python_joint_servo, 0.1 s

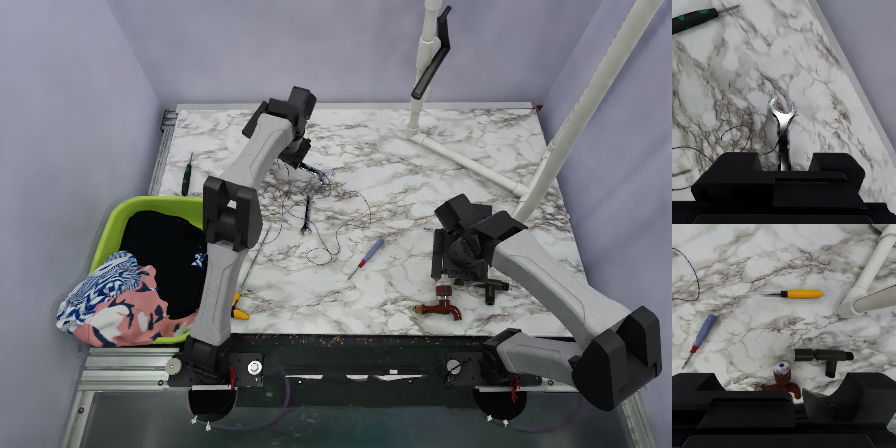R joints 29 69 52 -62 9 36, 170 -213 97, 26 -4 -97, -13 -99 1, 60. L joints -20 139 134 -68 -19 -77, 505 139 78, 37 22 -91, 83 -52 21, 19. Camera -161 44 948, 49 0 -87, 0 -100 0
right.servo_j([0.504, 1.198, 0.916, -1.074, 0.160, 0.622])
right.gripper.move(0.060)
left.servo_j([-0.345, 2.432, 2.346, -1.191, -0.332, -1.352])
left.gripper.move(0.019)

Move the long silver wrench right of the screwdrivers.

right.gripper.move(0.061)
left.servo_j([-0.345, 2.434, 2.357, -1.195, -0.331, -1.353])
left.gripper.move(0.000)
